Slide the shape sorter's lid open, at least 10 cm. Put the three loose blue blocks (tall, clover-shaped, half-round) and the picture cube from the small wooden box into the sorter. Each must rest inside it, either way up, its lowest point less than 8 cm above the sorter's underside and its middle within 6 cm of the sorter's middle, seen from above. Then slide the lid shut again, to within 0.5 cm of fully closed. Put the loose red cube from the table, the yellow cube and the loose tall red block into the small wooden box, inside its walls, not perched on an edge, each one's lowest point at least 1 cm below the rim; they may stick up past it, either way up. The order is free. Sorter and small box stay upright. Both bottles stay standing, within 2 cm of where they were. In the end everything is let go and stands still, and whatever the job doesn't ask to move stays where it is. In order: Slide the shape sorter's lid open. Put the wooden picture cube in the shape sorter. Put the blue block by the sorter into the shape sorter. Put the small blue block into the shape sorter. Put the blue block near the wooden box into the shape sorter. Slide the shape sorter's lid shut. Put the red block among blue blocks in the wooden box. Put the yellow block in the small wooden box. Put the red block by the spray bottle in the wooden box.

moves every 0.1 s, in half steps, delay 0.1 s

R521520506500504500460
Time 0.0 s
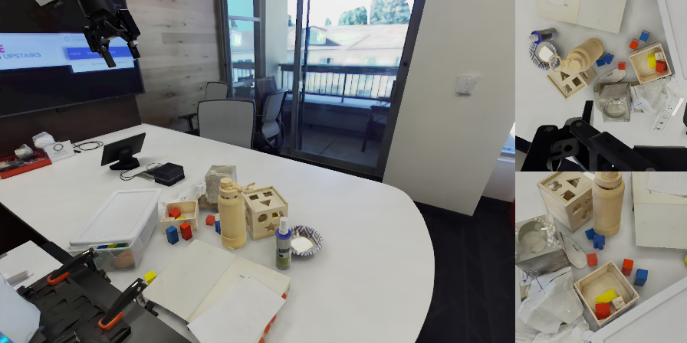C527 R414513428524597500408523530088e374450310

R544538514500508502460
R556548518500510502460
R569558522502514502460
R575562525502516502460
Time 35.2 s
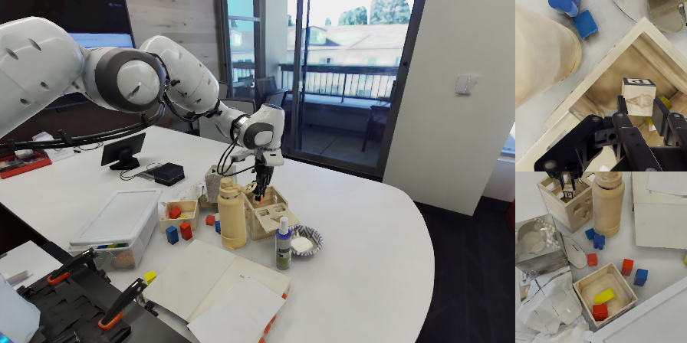C527 R498632454485599503545504589029e434514373

hold
hold
hold
hold
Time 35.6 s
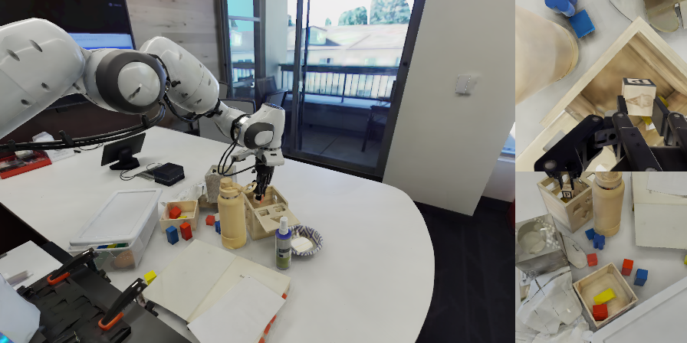C527 R499632454486599504545503589029e434514373

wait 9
R499528504502502498490
R503554509
R503556509
R505564509
R506560509
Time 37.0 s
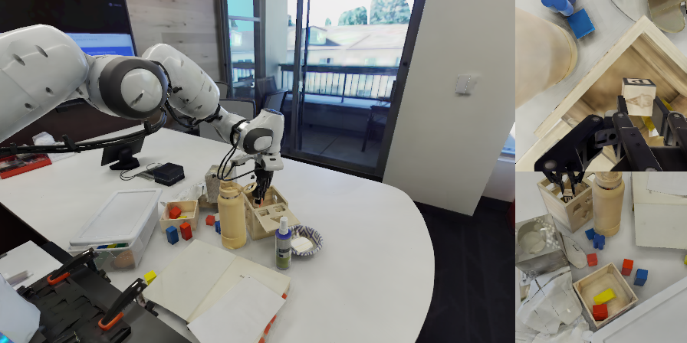C527 R498638454486599504546503589029e434518374

R508554510
R508546510
R506538509
R507532507
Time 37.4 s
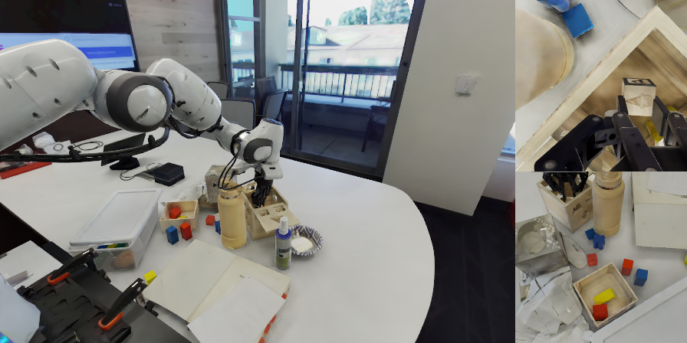C527 R498645454486599503545503589029e435524375

R507526507
R505524507
R505522507
R505522505
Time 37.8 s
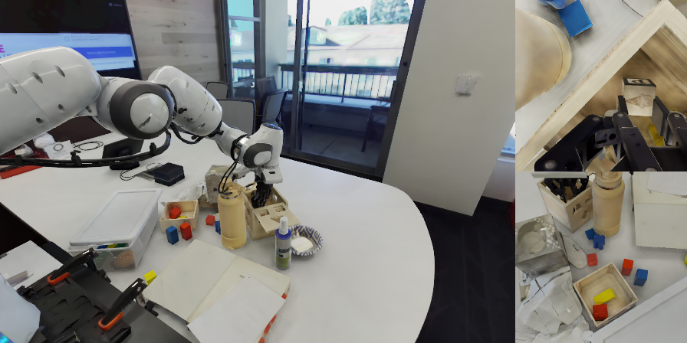C527 R498649454486599503546503589029e435527375

R503522505
R505516505
R505510507
R505506507
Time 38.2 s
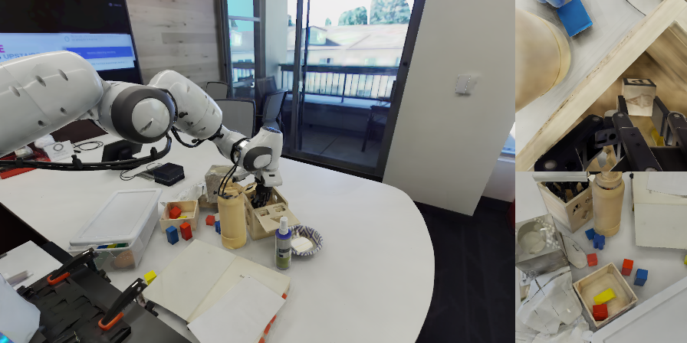C527 R498651454486599503546503589029e435529375

R505504507
R505502505
R505504505
R503504505
